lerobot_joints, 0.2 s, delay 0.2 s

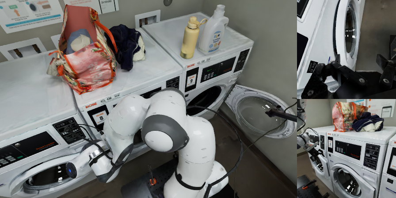R joints -4 23 52 -136 -65 112 -1, 384 221 -257, 35 -56 -75, -94 -19 -29, 88. Camera -5 204 642, 56 -29 -78, -46 -89 0
{"j1.pos": -3.9, "j2.pos": 22.8, "j3.pos": 51.9, "j4.pos": -136.3, "j5.pos": -65.2, "j6.pos": 111.9, "j7.pos": -0.7, "grip.pos": 100}

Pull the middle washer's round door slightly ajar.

{"j1.pos": 10.7, "j2.pos": 43.1, "j3.pos": 36.9, "j4.pos": -122.4, "j5.pos": -83.0, "j6.pos": 101.7, "j7.pos": 3.4, "grip.pos": 100}
